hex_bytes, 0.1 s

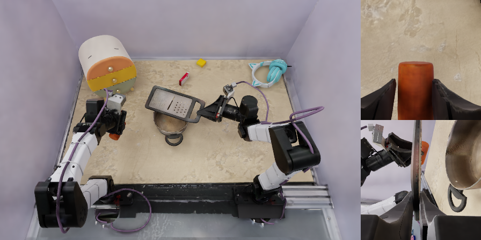R 86 793 466, -91 9 40, 18 97 18, 7. L -259 856 436, 21 75 63, 95 1 -33, 42. Camera 974, 0 88 47, 100 0 0

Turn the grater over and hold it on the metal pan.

7FA7FC80080C7F5598FFF800800800800800800FFF
